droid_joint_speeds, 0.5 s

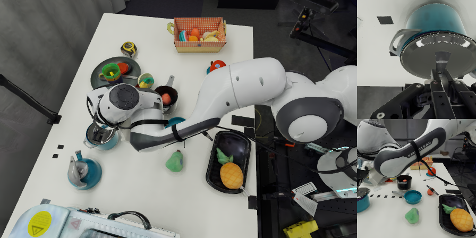R joints -14 72 28 -49 -43 147 17, 914 -2 125, 53 -3 -85, 0 100 -4, 11. Camera 563 245 832, 7 -43 -90, -99 -16 0

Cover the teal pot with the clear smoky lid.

[0.01, 0.03, 0.00, 0.04, 0.00, -0.01, -0.01, 1.00]
